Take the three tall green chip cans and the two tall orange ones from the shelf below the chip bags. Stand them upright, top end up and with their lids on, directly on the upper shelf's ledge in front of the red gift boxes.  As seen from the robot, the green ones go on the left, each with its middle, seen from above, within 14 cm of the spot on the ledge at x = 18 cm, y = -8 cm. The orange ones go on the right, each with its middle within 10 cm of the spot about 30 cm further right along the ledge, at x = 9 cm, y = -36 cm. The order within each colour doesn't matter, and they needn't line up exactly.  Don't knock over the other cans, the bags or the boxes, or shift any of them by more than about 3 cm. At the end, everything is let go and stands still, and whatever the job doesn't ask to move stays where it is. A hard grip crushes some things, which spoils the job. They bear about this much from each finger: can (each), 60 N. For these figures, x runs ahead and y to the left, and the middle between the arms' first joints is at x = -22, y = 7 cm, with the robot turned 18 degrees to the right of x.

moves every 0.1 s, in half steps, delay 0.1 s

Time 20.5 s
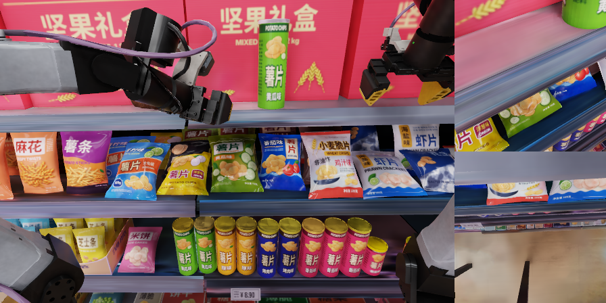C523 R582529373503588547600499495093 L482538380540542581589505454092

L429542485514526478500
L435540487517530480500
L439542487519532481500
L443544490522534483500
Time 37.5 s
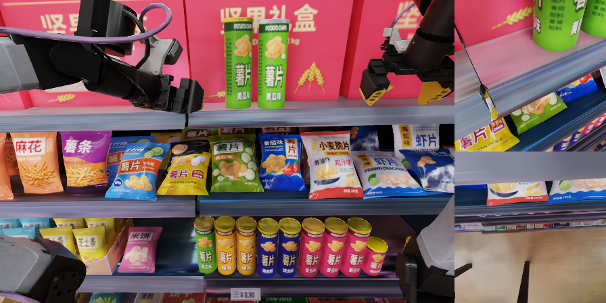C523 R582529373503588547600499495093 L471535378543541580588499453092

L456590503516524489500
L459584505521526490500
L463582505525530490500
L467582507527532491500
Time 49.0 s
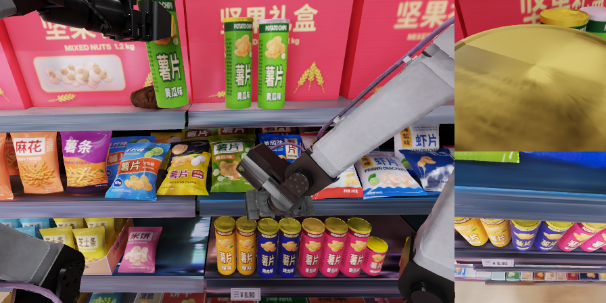C523 R521596373508562578599489499093 L470490386558518579581498441068

R388570531552518519500 L534444595506474494500
R378562539553518522500 L531458596512478493500
R377564540553518522500 L526460593514482492500
R389574541546522517500 L519454578521484490500
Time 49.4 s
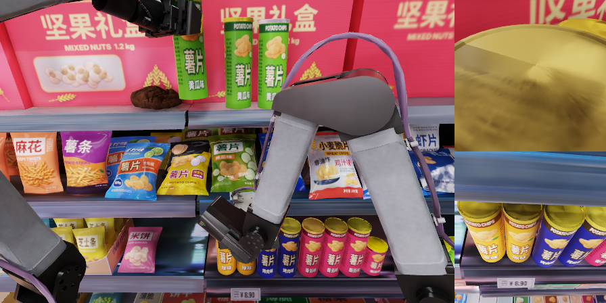C523 R502615375509548587599491494093 L480495403553527580584497446068

R402586539542524512500 L517440570527486487500
R419590541535526508500 L510442547530488486500
R434594541529526502500 L503448533531490484500
R458582533523526498500 L495456516530490486500
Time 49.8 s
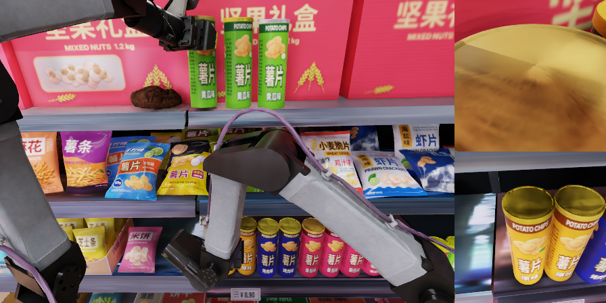C523 R483633383514535593599500485093 L484500413551528581585497447068

R478572524517524492500 L490476508526492488500
R499556516511520486500 L485480498520492491500
R510550511508518484500 L483488489512492496500
R517542506506516483500 L480498487506492499500
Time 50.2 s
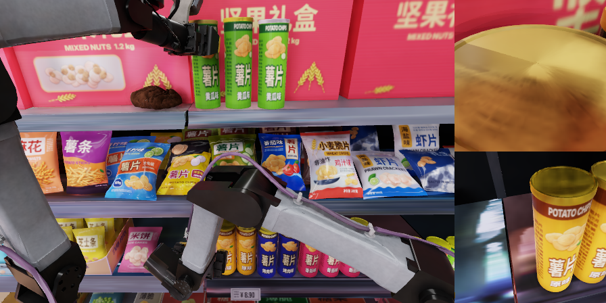C523 R475642388520530593597505478093 L485502415552522583585498447068

R521538504506514483500 L481508488502492501500
R529528499505510482500 L481508488500492500500
R532520494505508482500 L482508491499492502500
R532514494505508484500 L482508491499492502500
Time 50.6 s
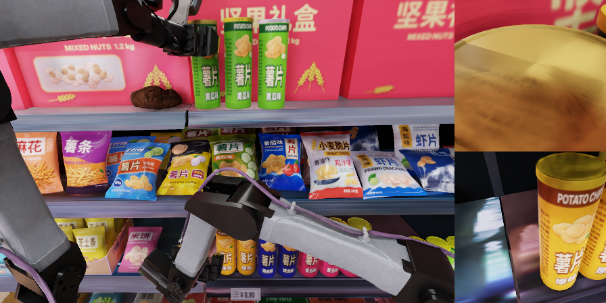C523 R474646388523530593597504475093 L485501415552520583585498447068

R528512494504506486500 L482508491499492502500
R527510496504506486500 L482508491499492502500
R527510496504506486500 L482508491499492502500
R524510496505504489500 L483508494497492501500
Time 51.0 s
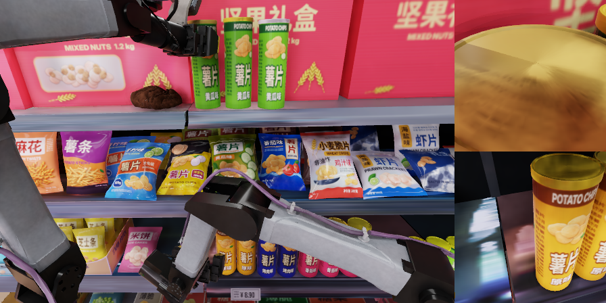C523 R476646388525528593596501474093 L485501414552519583585498448068

R515506498503504492500 L484508495496492502500
R508500498 L488508497496494502500
R503498499 L491508499496496502500
L496508500
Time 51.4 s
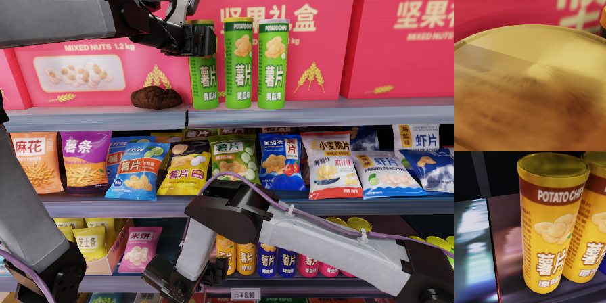C523 R478647387528526593596498472093 L483501414549519585587498450068

L498508499
L499508497
R497500501 L498506499
L500506500
L501506498
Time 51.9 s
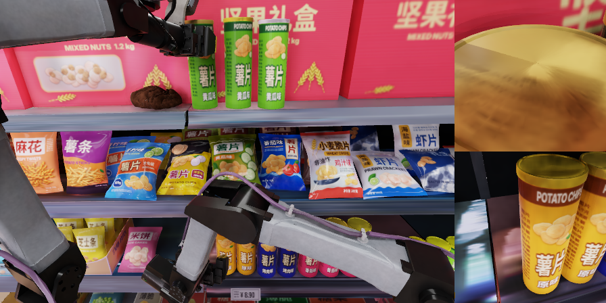C523 R478647388528526593596498472093 L483501414549520585587498451068

L503506499
L500506500
L500506500
L500506500
L503504499
hold
R502506515503502499500 L502502501499502502525
R508512529506506499500 L500502500499500502525
R518520547508512498500 L501490503504502498515
R530522562510516495500 L505468508513502494500
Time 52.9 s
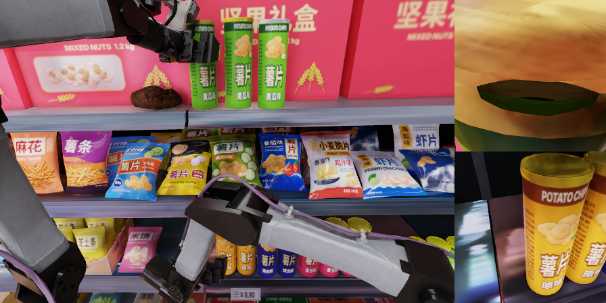C523 R477649390529525592595500470093 L482507412548528583587497451092

R535516565510518492500 L498462499516502494500
R535510560508518491500 L493462488516502494500
R531502553507514493500 L484464473516502494500
R532500546504512493500 L473456457517500492500
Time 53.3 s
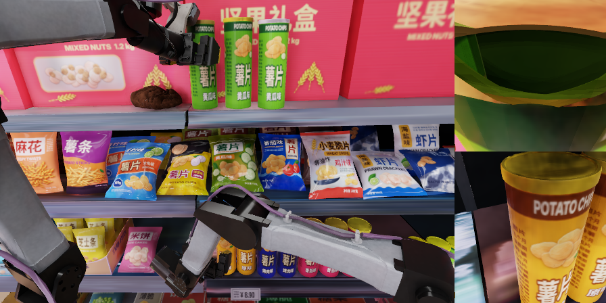C523 R481652400538521590592502461093 L482510412548530583587498451092

R534502540501510491500 L461444438518500490500
R533502542502510494500 L456440424520502491500
R528502542500510496500 L451448417517502492500
R525500539502510497500 L452464415512504493500
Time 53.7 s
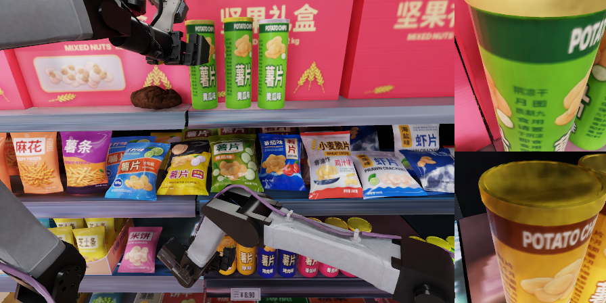C523 R486652406543520588590500456093 L475505401546525585588498452092

R522502536500508496500 L464474430508506495500
R526506531500508493500 L475482446505506496500
R526510526498506492500 L490486467504506498500
R524512525498506492500 L499492483504506498500
